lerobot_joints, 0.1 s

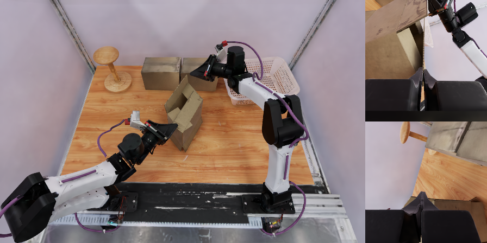R joints 17 122 95 10 -43 52, 508 -14 225, 48 85 -21, 29 -38 -88, 0. L joints -46 59 15 40 -15 -66, 251 66 206, 86 -51 -5, -16 -37 91, 2. Camera -117 14 859, 51 2 -86, 2 -100 -2
{"right_j1.pos": 16.6, "right_j2.pos": 121.6, "right_j3.pos": 94.8, "right_j4.pos": 10.0, "right_j5.pos": -42.9, "right_j6.pos": 51.7, "right_grip.pos": 0, "left_j1.pos": -45.7, "left_j2.pos": 58.7, "left_j3.pos": 15.1, "left_j4.pos": 40.5, "left_j5.pos": -14.7, "left_j6.pos": -66.5, "left_grip.pos": 3}

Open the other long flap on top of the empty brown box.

{"right_j1.pos": 16.3, "right_j2.pos": 121.8, "right_j3.pos": 95.1, "right_j4.pos": 8.5, "right_j5.pos": -42.2, "right_j6.pos": 50.9, "right_grip.pos": 0, "left_j1.pos": -52.4, "left_j2.pos": 56.3, "left_j3.pos": 22.5, "left_j4.pos": 28.3, "left_j5.pos": -25.5, "left_j6.pos": -39.3, "left_grip.pos": 0}
